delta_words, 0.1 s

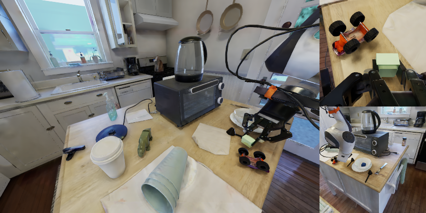R 317 312 275, -62 75 -23, -35 0 94, 31. Camera 351, -3 47 88, 100 7 0

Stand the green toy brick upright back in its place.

R left 20 up 7 away 16 tipaway 5 ccw 6 tipright 11 close 31
